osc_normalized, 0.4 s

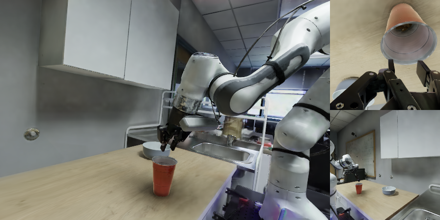R 381 227 329, 38 -18 -91, 42 91 0, 40. Camera 84 736 496, 54 -84 -5, -83 -54 10

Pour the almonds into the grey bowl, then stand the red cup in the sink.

[0.027, 0.031, -0.219, -0.006, -0.005, 0.005, -0.29]
